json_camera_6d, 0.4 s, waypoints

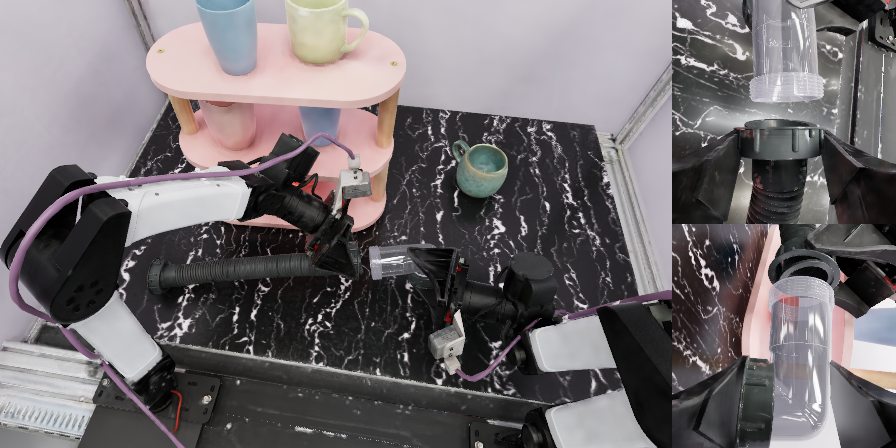R 132 74 734, -93 -18 31, -13 -64 -76, 64. L 28 59 737, 84 46 28, 1 51 -86, 64. Camera 767, 0 -56 -83
{"right": {"position": [0.132, 0.074, 0.734], "rotation": [-0.336, 0.750, -0.570, -0.133, -0.637, -0.759], "gripper": 0.064}, "left": {"position": [0.028, 0.059, 0.737], "rotation": [0.541, -0.722, -0.430, 0.006, 0.515, -0.857], "gripper": 0.064}}

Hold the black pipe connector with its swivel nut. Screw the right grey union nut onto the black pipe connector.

{"right": {"position": [0.132, 0.075, 0.735], "rotation": [-0.337, 0.741, -0.581, -0.132, -0.648, -0.750], "gripper": 0.050}, "left": {"position": [0.028, 0.059, 0.737], "rotation": [0.542, -0.723, -0.430, 0.006, 0.515, -0.857], "gripper": 0.050}}
